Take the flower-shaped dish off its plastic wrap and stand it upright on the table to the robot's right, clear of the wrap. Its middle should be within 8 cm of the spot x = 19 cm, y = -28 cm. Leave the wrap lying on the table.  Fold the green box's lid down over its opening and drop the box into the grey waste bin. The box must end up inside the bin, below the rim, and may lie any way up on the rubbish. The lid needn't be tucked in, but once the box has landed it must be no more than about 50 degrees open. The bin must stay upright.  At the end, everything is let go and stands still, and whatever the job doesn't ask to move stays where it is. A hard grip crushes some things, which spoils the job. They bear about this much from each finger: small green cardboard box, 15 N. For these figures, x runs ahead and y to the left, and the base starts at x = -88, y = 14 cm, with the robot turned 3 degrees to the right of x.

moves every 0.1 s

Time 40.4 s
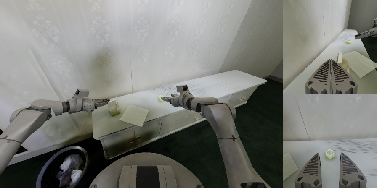C536 R549616408466546582592499539081e570604261 L444618392564540566572500431000e391575250 E500536

L513492484491500508500
L514497485491500509500
L516502486492500509500
L515509489495500505500
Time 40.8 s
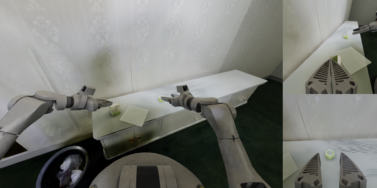C536 R549616408466546582592499539081e570604261 L450618385558556560572499431000e389570251 E500536

L511511492
L506509495
L504510496
L502511498
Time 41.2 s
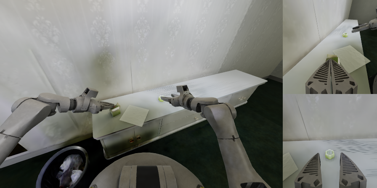C536 R549616408466546582592499539081e570604261 L453622383557556559572499431000e389571251 E500536

L502509498
L501504500
hold
L498496501500501500514
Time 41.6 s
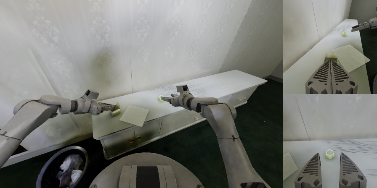C536 R549616408466546582592499539081e570604261 L453623383558557559572499431001e389571250 E500536

L497490501500502500512
L496491501501504500540
L495494501501506500540
L494497501500507500540
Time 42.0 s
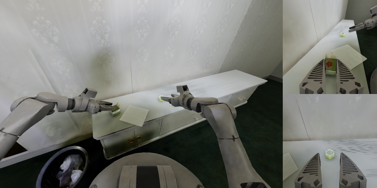C536 R549616408466546582592499539081e570604261 L452621382562556555567498426049e388569252 E500536

L493497502500507501540
L493496503501505501539
L495496503501502501523
L498499502501501500509
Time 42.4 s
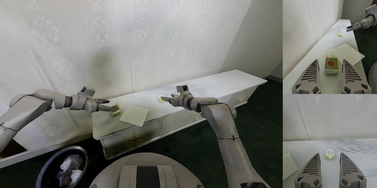C536 R549616408466546582592499539081e570604261 L451620383565556551563499422093e387566255 E500536

hold
hold
hold
hold
L502512500500498500500
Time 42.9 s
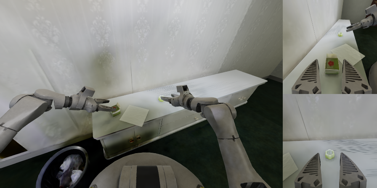C536 R549616408466546582592499539081e570604261 L450621383565556552563499422094e387566254 E500536

L504524500500497500500
L506531498499496500495
L505530499500496500495
L504518499500498500495
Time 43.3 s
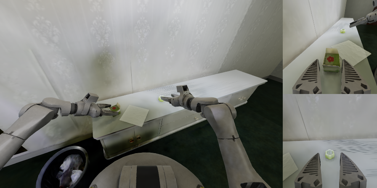C536 R549616408466546582592499539081e570604261 L452631383562556555566499425089e389571253 E500536

L502507498500499500495
L499501500500499500495
L499501500500500500495
L498501500500500500495
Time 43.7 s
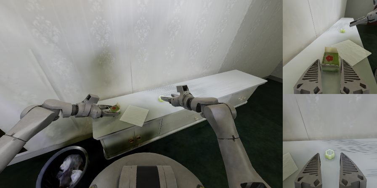C536 R549616408466546582592499539081e570604261 L453632383562556555567499426081e390572252 E500536

L499501500500500500495
L500500500500500500495
L499500500500500500495
L499500500500500500495
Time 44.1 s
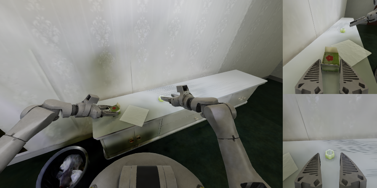C536 R549616408466546582592499539081e570604261 L452632383562556555567499426073e390572252 E500536

L500500500500500500495
L500500500500500500495
L500500500500500500495
L500500500500500500495
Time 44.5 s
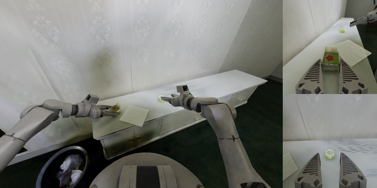C536 R549616408466546582592499539081e570604261 L452632383562556555567499426070e390572252 E500536

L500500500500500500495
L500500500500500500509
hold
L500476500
